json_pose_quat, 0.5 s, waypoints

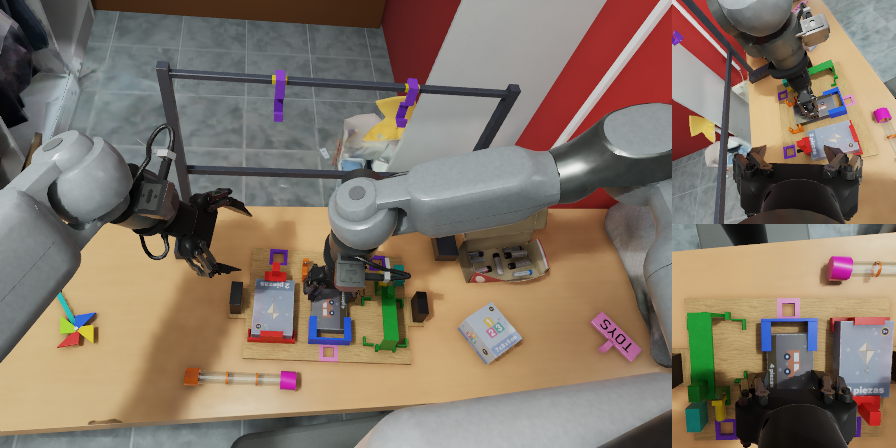R 386 62 23, 2 0 -100, 15 99 1, 63. L 426 217 191, 14 -63 -76, -88 26 -38, 87. Camera 15 232 873, 53 -20 -83, -16 -98 14
{"right": {"position": [0.386, 0.062, 0.023], "rotation": [0.012, 0.073, 0.997, 0.002], "gripper": 0.063}, "left": {"position": [0.426, 0.217, 0.191], "rotation": [0.121, 0.514, -0.785, 0.324], "gripper": 0.087}}

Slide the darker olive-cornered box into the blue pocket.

{"right": {"position": [0.376, 0.063, 0.022], "rotation": [0.012, 0.074, 0.997, 0.002], "gripper": 0.055}, "left": {"gripper": 0.089}}
